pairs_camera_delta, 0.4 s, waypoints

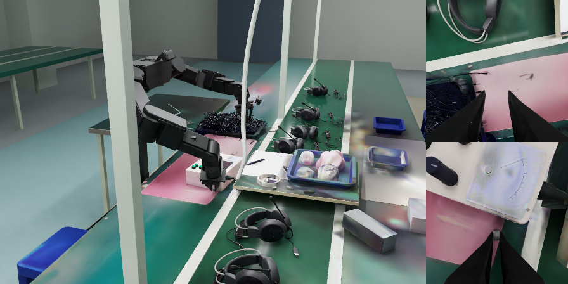R 3 194 1739, 3 72 69, 99 6 -11, 11. L 182 -122 2242, 23 95 21, -50 30 -81, 40. Camera 812, 0 -94 -34

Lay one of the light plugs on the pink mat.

R: position x=+4 y=-62 z=-17 rotation rx=-0.1 ry=+0.8 rz=-0.4 grip=-6 | L: position x=+0 y=+0 z=+0 rotation rx=+0.0 ry=+0.0 rz=+0.1 grip=-1
